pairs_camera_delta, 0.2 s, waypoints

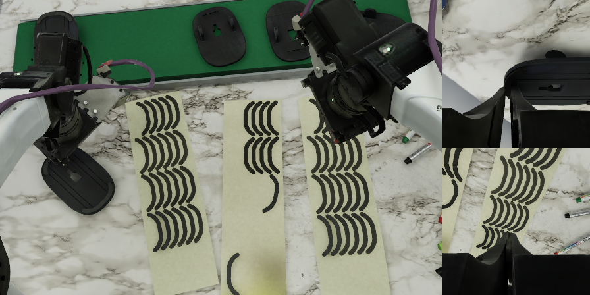R 172 -25 767, -3 9 100, 92 -40 7, 0. L -278 6 889, -15 19 97, 74 67 -2, 9. Camera 852, -9 -38 -92

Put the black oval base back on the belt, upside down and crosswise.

R: position x=+0 y=+0 z=+0 rotation rx=+0.1 ry=+0.0 rz=+0.1 | L: position x=-2 y=-11 z=-23 rotation rx=+2.4 ry=-0.1 rz=-0.2 grip=+11
